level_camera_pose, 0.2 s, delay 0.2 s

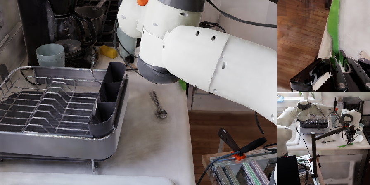R 125 650 1139, 11 98 -17, -98 7 -21, 16. Camera 669, 0 55 84, 100 0 0
R531662535511598483402507479016

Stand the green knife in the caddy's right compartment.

R531659536516598485403513481000
